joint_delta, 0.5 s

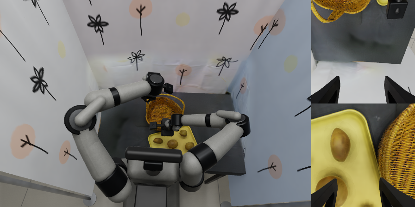R joints -81 45 -101 -124 38 44 -18, 280 -48 120, 5 21 -98, 99 9 7, 48. L joints -128 36 -87 -107 39 61 -78, 337 56 421, 3 16 -99, -100 -6 -4, 50. Camera -157 -1 1197, 51 1 -86, 7 -100 2

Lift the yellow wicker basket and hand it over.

R446440507544451535420496
